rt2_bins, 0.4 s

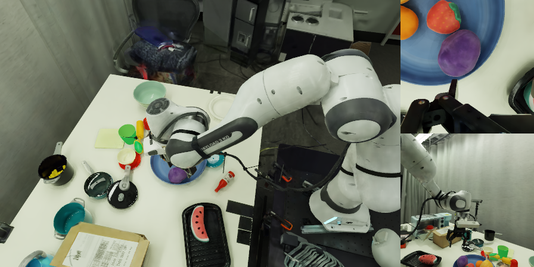R 584 54 135, -14 3 -99, -93 33 14, 88. Camera 403 452 975, 15 -57 -81, -97 -25 0

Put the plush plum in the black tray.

0 141 110 120 130 132 108 0
